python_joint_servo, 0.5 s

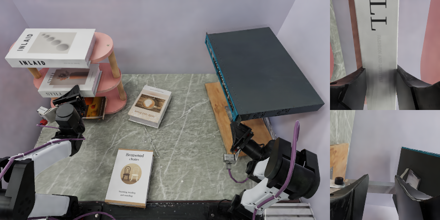R joints -32 97 12 77 -75 -111, 321 -321 139, 73 69 -3, -14 19 97, 39. L joints -5 82 34 44 -31 -91, 432 324 226, 90 43 -5, 5 1 100, 39. Camera -89 -44 844, 57 1 -82, 0 -100 -1
right.servo_j([-0.550, 1.691, 0.201, 1.348, -1.312, -1.939])
right.gripper.move(0.039)
left.servo_j([-0.079, 1.430, 0.588, 0.777, -0.534, -1.582])
left.gripper.move(0.039)

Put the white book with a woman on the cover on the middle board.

right.gripper.move(0.040)
left.servo_j([-0.072, 1.477, 0.592, 0.831, -0.519, -1.561])
left.gripper.move(0.028)
